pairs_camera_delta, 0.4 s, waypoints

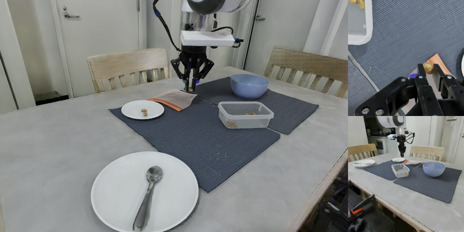R 52 -93 669, -5 88 48, -98 4 -18, 18. Camera 324, 5 -88 -47

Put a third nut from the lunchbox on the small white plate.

position x=-116 y=+16 z=+28 rotation rx=-0.8 ry=-1.1 rz=-0.1 grip=-18
